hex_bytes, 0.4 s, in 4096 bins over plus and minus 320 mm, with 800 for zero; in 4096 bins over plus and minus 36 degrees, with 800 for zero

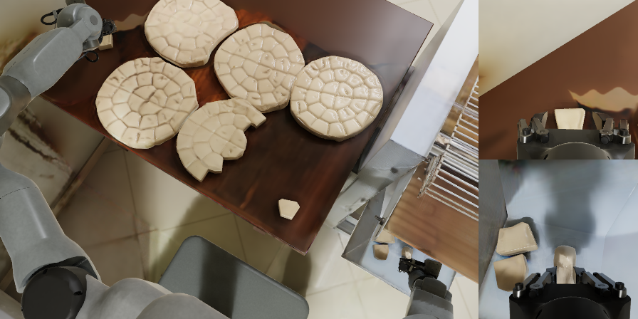R 557 1533 151, 14 90 42, 96 -1 -29, 24. L -414 1142 762, -18 83 53, 94 -1 34, 71. Camera 1217, 0 95 31, 100 0 0

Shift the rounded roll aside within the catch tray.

7F87FE8077FF7ED80770780080080080080080032D
